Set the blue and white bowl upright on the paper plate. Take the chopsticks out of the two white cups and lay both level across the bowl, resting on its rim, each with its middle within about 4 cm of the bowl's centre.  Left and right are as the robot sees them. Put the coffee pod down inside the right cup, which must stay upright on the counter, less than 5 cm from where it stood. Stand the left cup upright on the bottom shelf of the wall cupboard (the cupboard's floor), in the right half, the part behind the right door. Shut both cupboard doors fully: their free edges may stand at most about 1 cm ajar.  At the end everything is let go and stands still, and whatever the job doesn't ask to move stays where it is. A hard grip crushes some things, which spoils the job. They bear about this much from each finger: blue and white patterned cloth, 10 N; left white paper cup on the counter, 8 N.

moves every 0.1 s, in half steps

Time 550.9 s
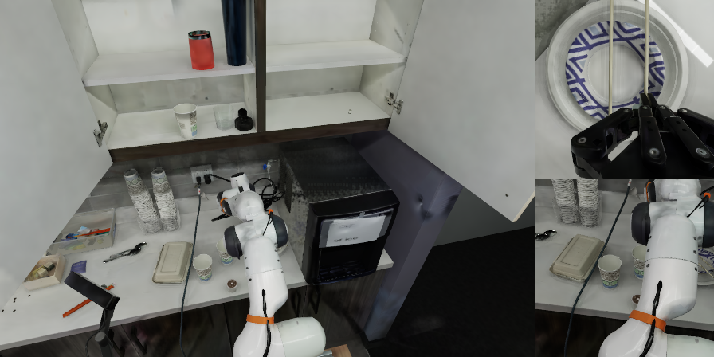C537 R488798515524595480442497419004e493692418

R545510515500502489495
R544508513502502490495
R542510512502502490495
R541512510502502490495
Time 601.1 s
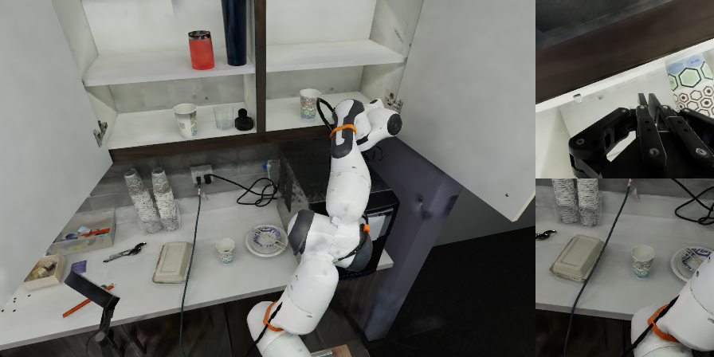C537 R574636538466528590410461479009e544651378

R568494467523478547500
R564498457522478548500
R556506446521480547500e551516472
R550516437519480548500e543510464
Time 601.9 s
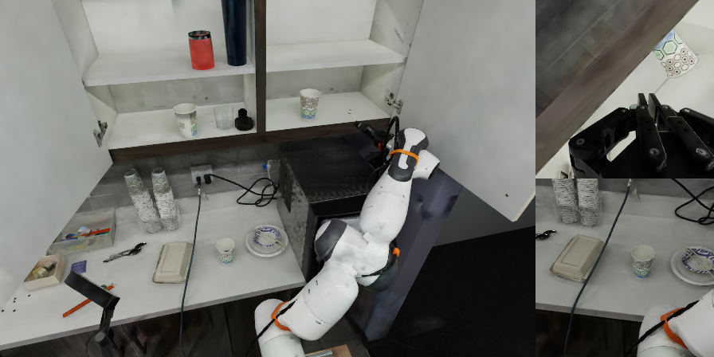C537 R593642523445493583443430457009e559657372

R508546434502490534500
R507544435501492533500
R515550427500494531500
R521550421500494531500
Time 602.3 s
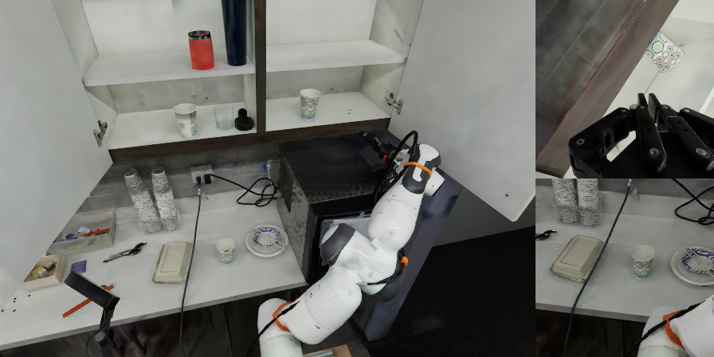C537 R596647514443483581458422454009e562657366

R522552417500494531500
R512540435500496523500
R516536437500498523500
R519534434498498524500
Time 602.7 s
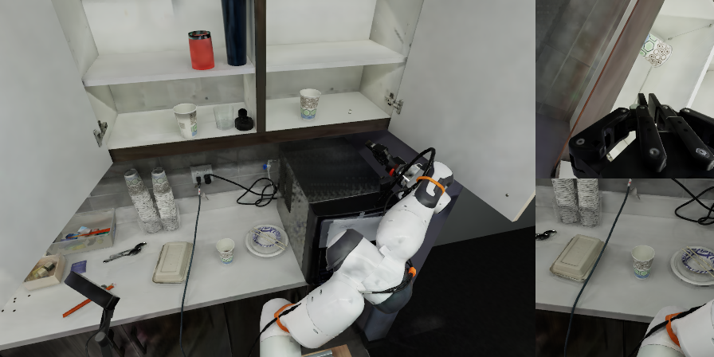C537 R602653505444476579469418452009e564656360

R526536427498496527500
R521530438497498523500
R528530437498496524500
R532528435497496525500
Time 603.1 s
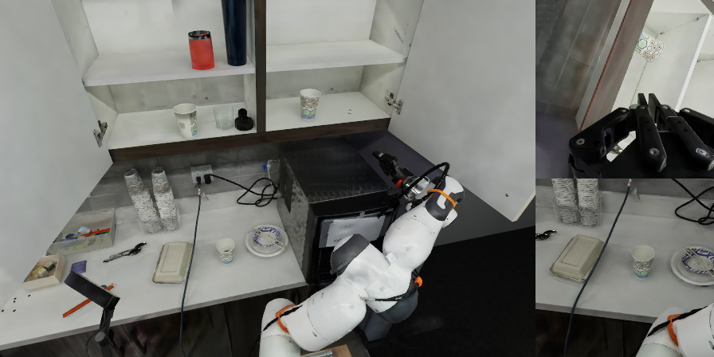C537 R607658495445471578477415452009e566657356

R538530430498496527500e506500469
R531524442498498524500
R539526443498496524500
R545526445500496525500
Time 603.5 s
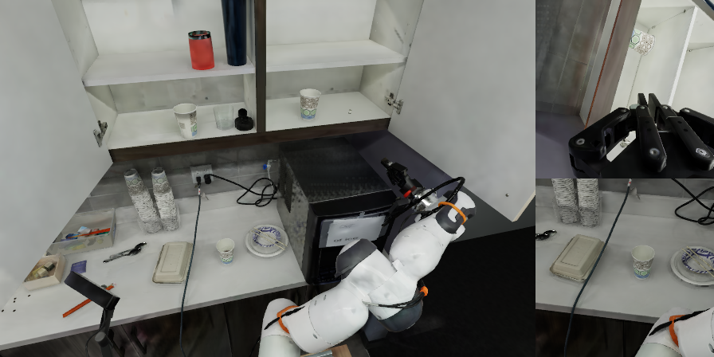C537 R614662487447465577487413452009e568659352

R555526441501494527500
R546520453503496523500
R556518454505496523500
R564514457507494524500
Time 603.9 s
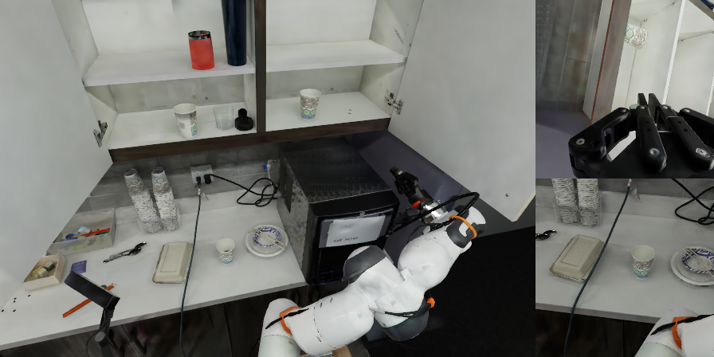C537 R621666480449460576494413451009e572662350

R574514456508494526500
R560508464508494523500
R566508464508494523500
R568506464510492521500
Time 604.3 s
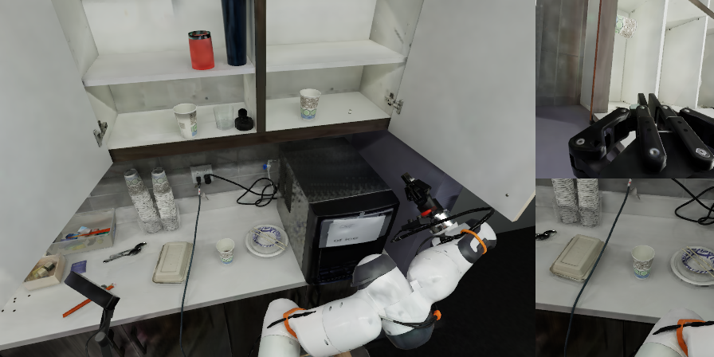C537 R632669474452452573505415448009e578670349

R578506460508492523500
R563504470505494517500
R567506471507494516500
R568504473507494516500
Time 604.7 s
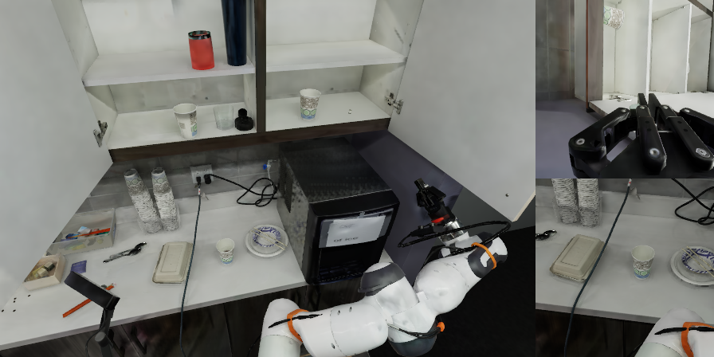C537 R643671468456445571513418445009e583678348

R574502470507494518500
R561502474505494514500
R558500477505496514500
R551496481505496514500
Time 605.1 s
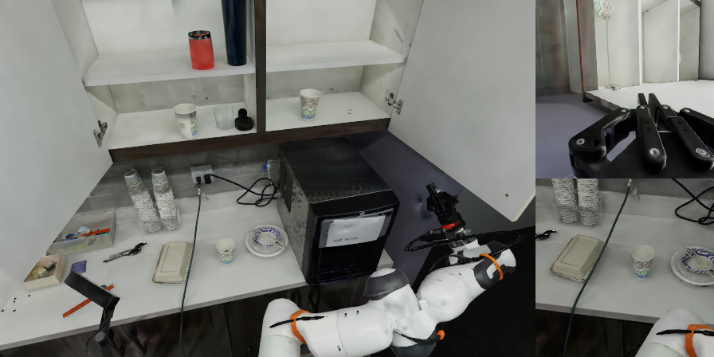C537 R653673464459441569519420443009e587686349

R547492485505498514500
R540490486505498511500
R534488489505498511500
R528488489504498510500
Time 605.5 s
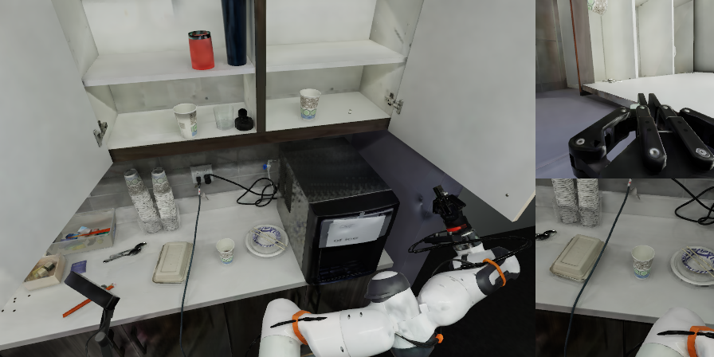C537 R658674462461438569522422442009e588690350

R526488492504498510500
R523488492504498510500
R523486492504498510500
R523488492504498510500
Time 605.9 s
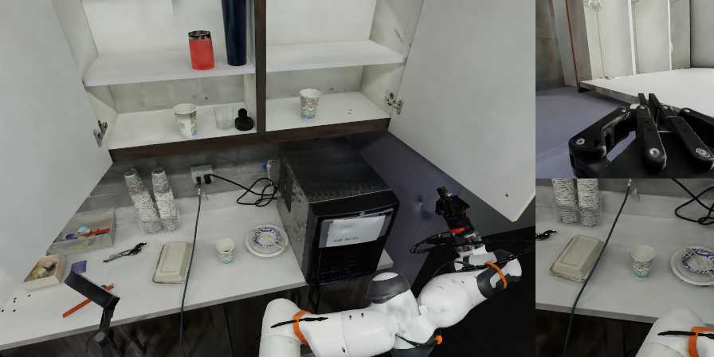C537 R661674461463437568525423441009e589693351

R518488493504498507500
R514488495503498506500
R509486497503498506500
R506486497
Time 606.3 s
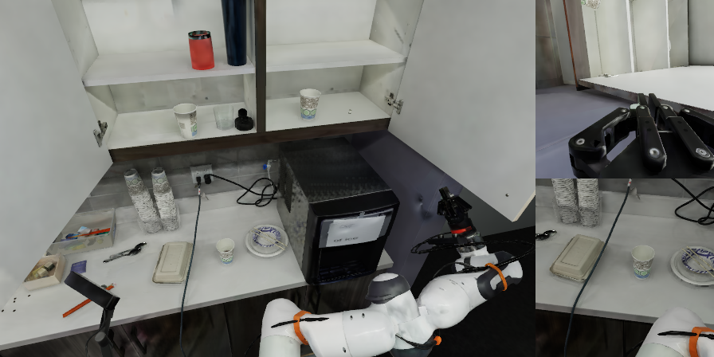C537 R663674461464436568525423441009e589694352

R503486497
R503486497
R503488497
R501492499
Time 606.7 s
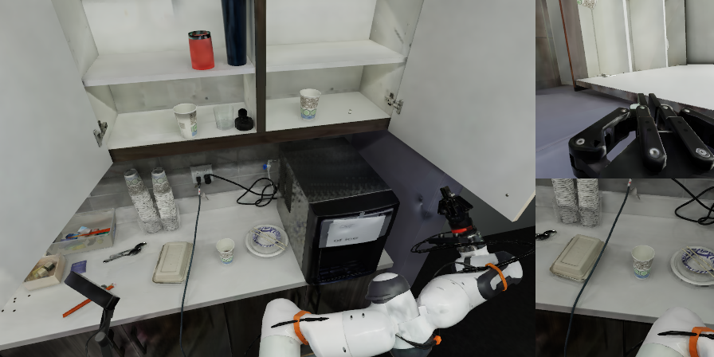C537 R663673460464435567527424441009e589694352

R500494500
hold
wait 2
R528500500501500510500
R558502499504502521500
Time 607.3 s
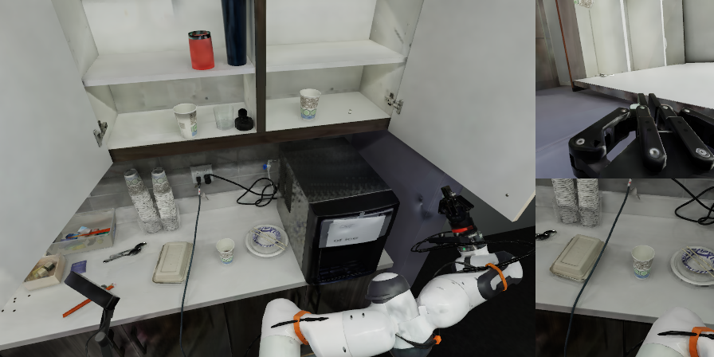C537 R664672460465434566529425440009e589694352

R582500498507502527500
R595500497508504531500
R588484496511502528500
R576468493511500526500
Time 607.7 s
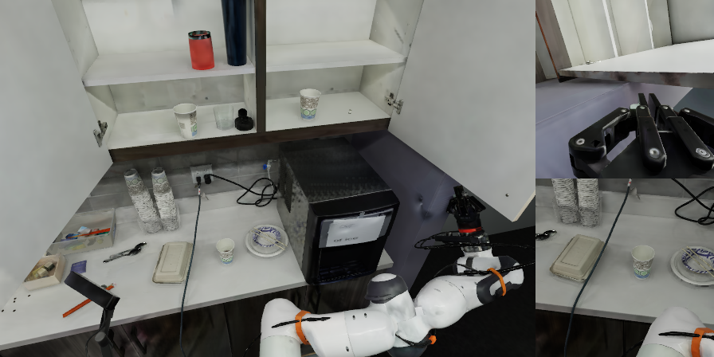C537 R675670459475427563540433438009e590700356

R558454491512498521500
R545444489513498516500
R533442488513498513500
R528442486511496511500
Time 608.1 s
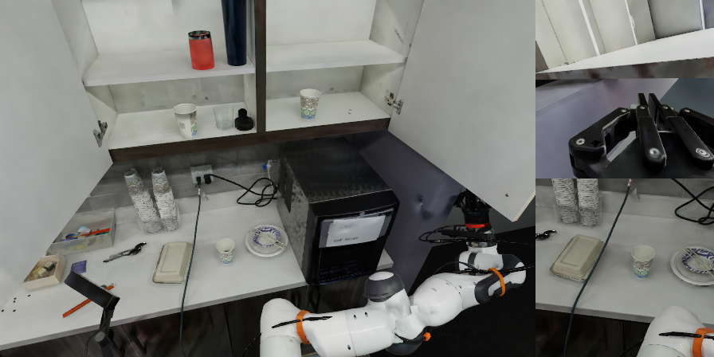C537 R680661457479421557547441435009e590704360

R517450480514490512500
R507456473517486512500
R483478469518480505500
R459496464520476497500
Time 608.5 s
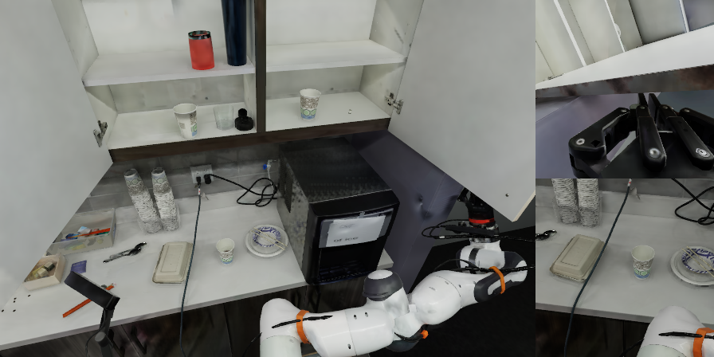C537 R679653453477416549555447435009e590704362

R438506462517474489500
R424508465513476485500
R430506471510480485500
R420504475505480482500
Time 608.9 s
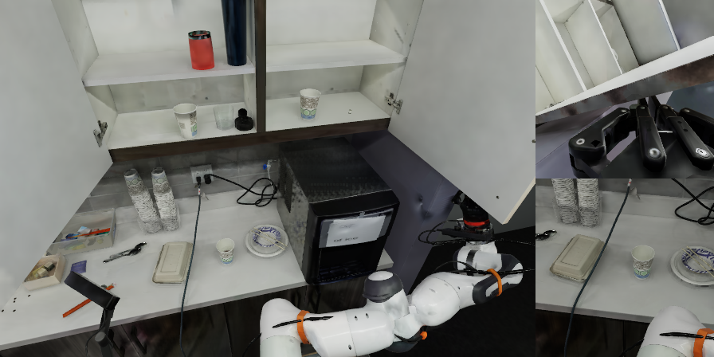C537 R670653448467414539559449437009e590706362

R411506478499480479500
R410504479496480479500
R396504482493480479500
R388502486490480479500
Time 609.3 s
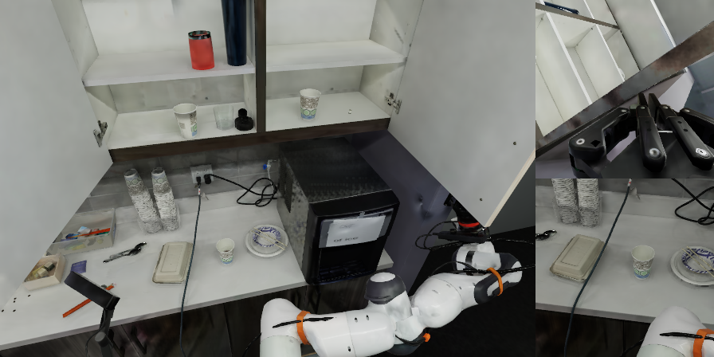C537 R660653445456417533561445442009e590703359

R383504488489480477500
R404504493490486481500
R401506496490488481500
R397508500490490481500
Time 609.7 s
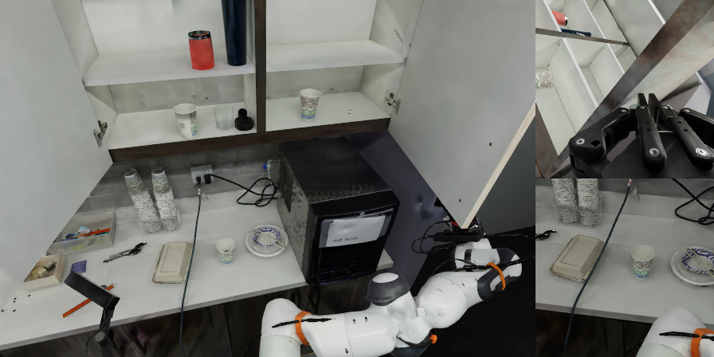C537 R648652444447421531561439450009e590696354

R387510501489488480500
R405512503490492484500
R397512506489490483500
R392512510489490483500
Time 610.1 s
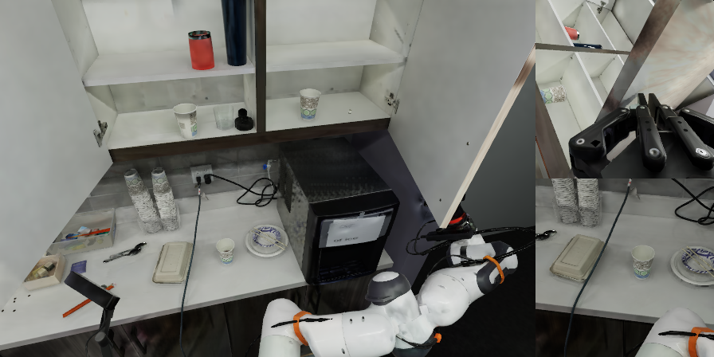C537 R637652444440425529561434456009e588690351

R382512511489490480500
R401514510490494484500e473430476
R395514513489494483500e469428480
R391516517488494481500
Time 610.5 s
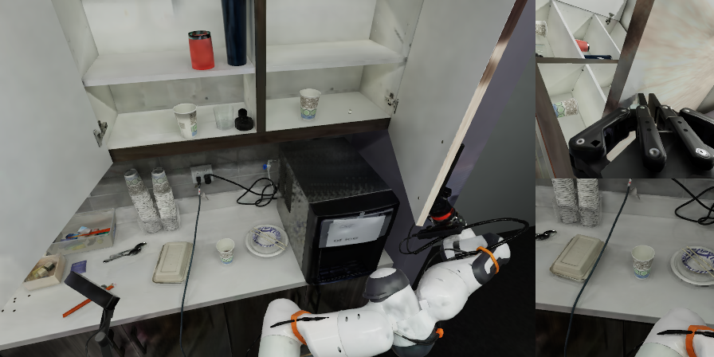C537 R625651446434429526560430461009e586684350

R385516520486492480500
R404516516488496481500
R401518521486496480500
R398518524486496480500
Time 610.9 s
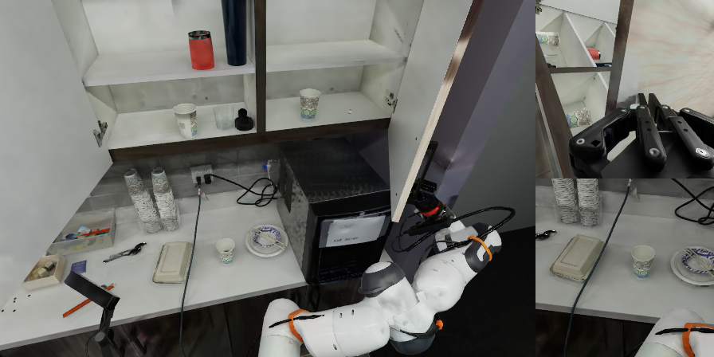C537 R614651449429435525557425467009e583678350

R389520527485494479500
R408520520488496481500
R403520527488496479500
R399520534488498479500
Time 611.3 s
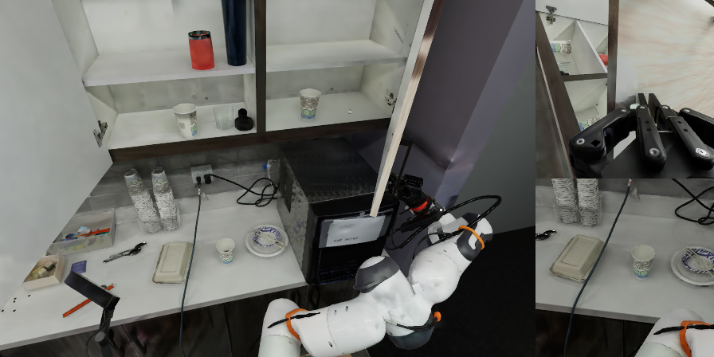C537 R603651453424440524554420474009e580672350

R392520541486496477500
R410520537488498481500
R405522545486500480500
R403522552488500479500
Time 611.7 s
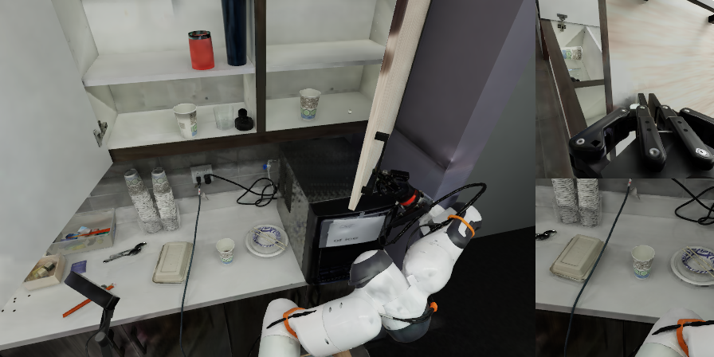C537 R593650457420445523551416479009e576668352

R397524558486500477500
R416524548489502480500
R413524554489502480500
R413526560488502479500
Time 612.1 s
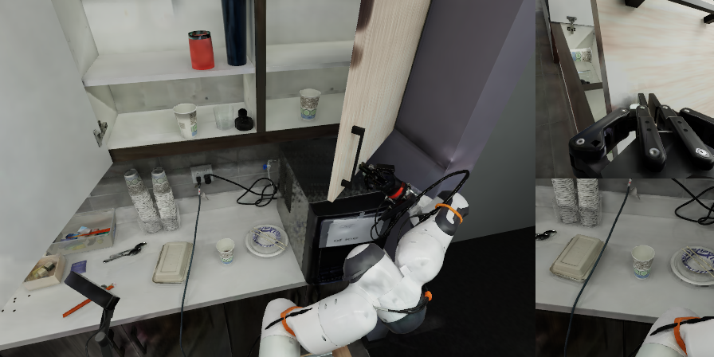C537 R583650464416450523547413484009e573664355

R409526564486502480500e457460528
R426526553488502481500e463464522
R423528558488502481500
R423526564486504483500
